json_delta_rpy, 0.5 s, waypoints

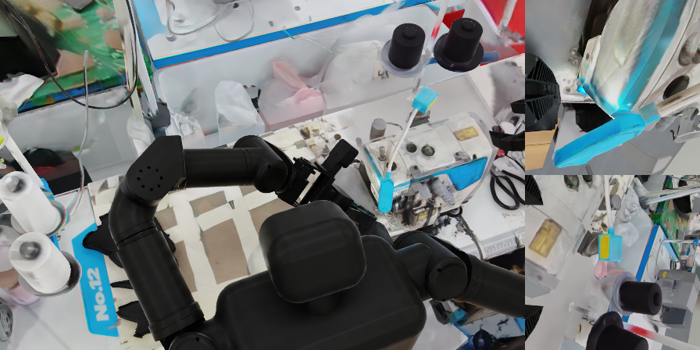R 265 -549 299, 72 39 -57, 48 -88 0, 94. L 206 -237 142, -35 -68 -64, -86 -4 51, 9. Camera -251 197 1327, 48 -18 -86, -35 -94 0

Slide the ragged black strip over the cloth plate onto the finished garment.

{"left": {"position": {"x": 3.9, "y": -5.4, "z": -7.6}, "rotation": {"roll": -0.3, "pitch": -1.8, "yaw": 0.1}, "grip": 0.00}}
